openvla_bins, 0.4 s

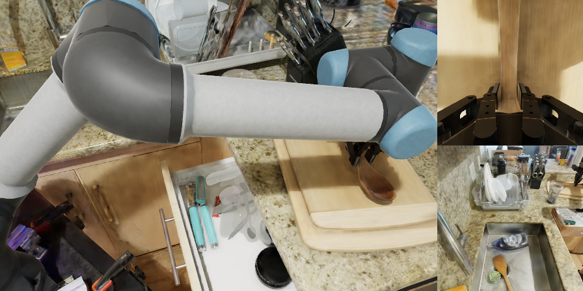R 338 30 725, 1 70 72, 99 -9 7, 25. Camera 782, 0 -70 -72

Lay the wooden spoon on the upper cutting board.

128 129 129 128 128 128 0
